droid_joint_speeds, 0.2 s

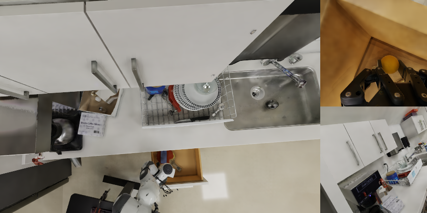R joints -25 87 -6 -87 15 159 11, 374 -243 -354, -25 12 -96, 78 62 -13, 40. Camera 670 -182 1167, 16 3 -99, 19 -98 1

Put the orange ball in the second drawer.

[-0.03, -0.07, 0.02, -0.09, -0.01, 0.04, -0.03, 0.39]
